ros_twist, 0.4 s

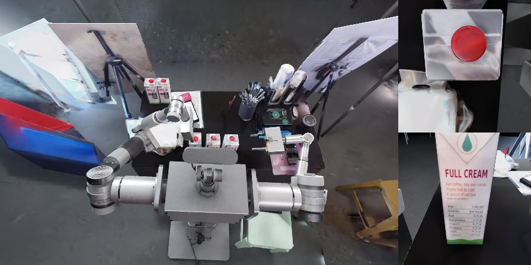R 375 -276 162, -5 98 -18, 100 5 1, 79. L 367 75 246, 0 -20 -98, -100 -5 1, 80. Camera -199 33 1310, 48 0 -88, 4 -100 2

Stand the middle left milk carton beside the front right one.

right_twist: {linear: {x: 0.000, y: 0.000, z: 0.000}, angular: {x: 0.00, y: 0.00, z: 0.00}}
right_gripper: {position: 0.080}
left_twist: {linear: {x: 0.042, y: 0.091, z: 0.056}, angular: {x: 0.00, y: 0.00, z: 0.00}}
left_gripper: {position: 0.080}
